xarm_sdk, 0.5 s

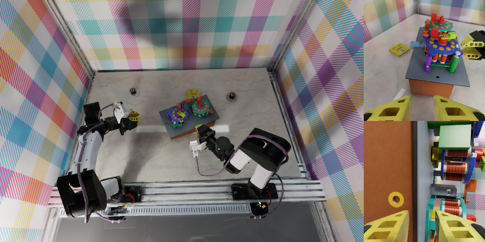R 279 -61 105, 81 57 -14, 11 8 99, 25. L 288 209 212, 44 -84 -31, -88 -47 1, 20. Camera -162 21 959, 49 -1 -87, -2 -100 -1
right.set_servo_cartesian([278.8, -60.7, 104.5, 98.1, 0.2, 125.3])
right.set_gripper_position(209)
left.set_servo_cartesian([287.6, 209.3, 211.9, 179.0, -72.1, -61.1])
left.set_gripper_position(166)

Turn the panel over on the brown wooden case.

right.set_servo_cartesian([284.2, -56.4, 98.8, 98.7, 1.1, 127.3])
right.set_gripper_position(214)
left.set_servo_cartesian([287.6, 209.3, 211.8, 179.1, -72.1, -61.3])
left.set_gripper_position(163)
